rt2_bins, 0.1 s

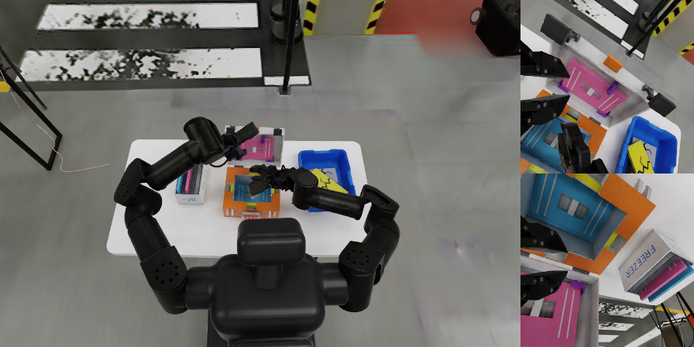R 516 16 180, 51 48 -71, 69 27 68, 27. L 557 67 319, 54 -25 -81, -78 -50 -37, 25. Camera -129 30 1339, 49 -3 -87, -3 -100 2

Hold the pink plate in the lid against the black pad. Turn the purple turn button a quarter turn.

0 130 128 130 148 127 108 189 130 119 128 120 128 141 197
